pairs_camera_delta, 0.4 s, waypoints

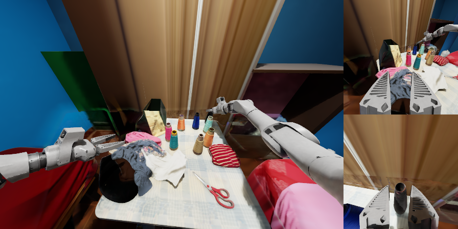R 390 -38 957, -7 4 100, 100 -5 7, 76. L -292 136 516, 49 -3 87, 83 31 -46, 76. Base. Camera 658, 0 -83 -56

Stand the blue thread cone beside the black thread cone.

R: position x=-23 y=-30 z=-59 rotation rx=+0.7 ry=-0.9 rz=-0.5 grip=+2 | L: position x=+0 y=+0 z=+0 rotation rx=-0.1 ry=-0.1 rz=+0.0 grip=+1 | base forward=+0 left=+0 turn_left=+0.0
